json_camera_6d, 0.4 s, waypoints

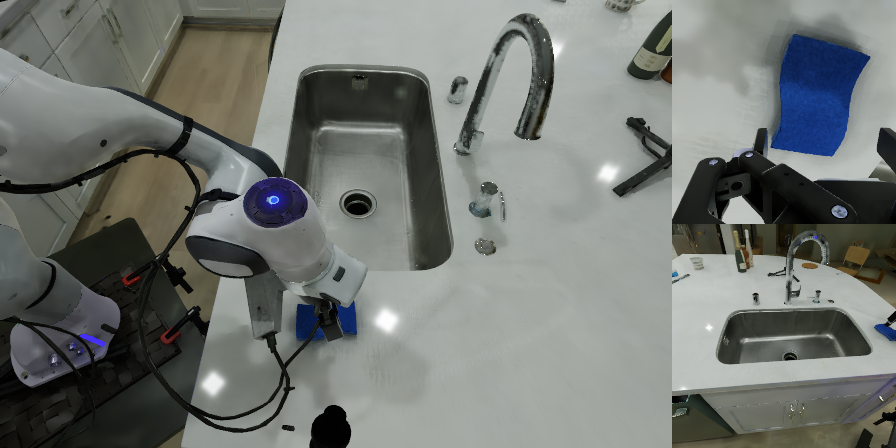R -12 155 729, 17 53 83, -26 -79 56, 88. Camera 744, 0 -58 -81
{"arm": {"position": [-0.012, 0.155, 0.729], "rotation": [-0.949, 0.315, -0.007, -0.265, -0.787, 0.558], "gripper": 0.088}}

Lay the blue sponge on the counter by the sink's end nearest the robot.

{"arm": {"position": [-0.016, 0.119, 0.672], "rotation": [-0.957, 0.291, -0.016, -0.250, -0.791, 0.558], "gripper": 0.088}}
